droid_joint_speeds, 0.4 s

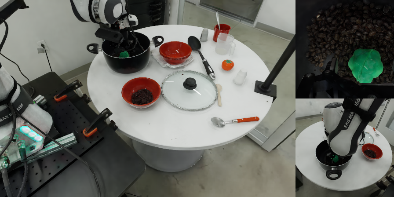R joints 18 42 1 -122 -6 163 11, 513 187 36, -2 -1 -100, -24 97 -1, 88. Camera 69 -459 573, 45 48 -75, 70 -71 -4

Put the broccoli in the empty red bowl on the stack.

[0.00, 0.01, 0.00, 0.01, 0.00, 0.00, 0.00, 0.00]
